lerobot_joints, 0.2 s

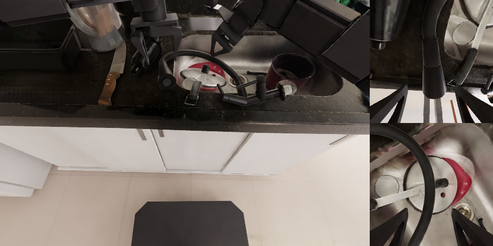R joints -66 25 66 -69 -67 18 70, 688 -84 214, 23 36 -90, 83 -55 -1, 60. L joints 88 -20 -93 82 106 69 -88, 582 85 259, -26 -7 -96, 13 -99 4, 69. Torso joints 60. Base. Camera 218 27 546, 50 -1 -86, -1 -100 0
{"right_j1.pos": -66.4, "right_j2.pos": 25.0, "right_j3.pos": 65.5, "right_j4.pos": -68.9, "right_j5.pos": -67.0, "right_j6.pos": 18.1, "right_j7.pos": 69.6, "right_grip.pos": 60, "left_j1.pos": 87.8, "left_j2.pos": -19.6, "left_j3.pos": -93.3, "left_j4.pos": 82.3, "left_j5.pos": 106.0, "left_j6.pos": 69.2, "left_j7.pos": -87.5, "left_grip.pos": 69, "t1.pos": 60.0, "forward.pos": 0.0, "left.pos": 0.0, "turn_left.pos": 0.0}

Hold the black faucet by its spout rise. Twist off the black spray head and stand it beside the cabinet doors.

{"right_j1.pos": -66.4, "right_j2.pos": 24.4, "right_j3.pos": 65.9, "right_j4.pos": -67.7, "right_j5.pos": -66.9, "right_j6.pos": 19.0, "right_j7.pos": 69.4, "right_grip.pos": 55, "left_j1.pos": 88.3, "left_j2.pos": -19.0, "left_j3.pos": -94.8, "left_j4.pos": 80.3, "left_j5.pos": 111.7, "left_j6.pos": 69.5, "left_j7.pos": -86.0, "left_grip.pos": 68, "t1.pos": 60.0, "forward.pos": -0.1, "left.pos": 0.0, "turn_left.pos": 0.0}
